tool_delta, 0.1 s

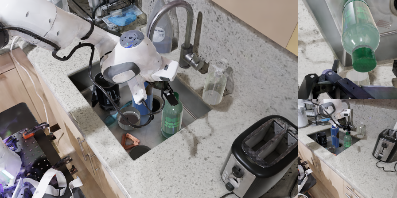R 87 867 719, 39 91 13, -33 0 95, 88. Camera 969, 0 78 63, 100 0 0

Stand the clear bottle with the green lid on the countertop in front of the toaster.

R498500511500500500500
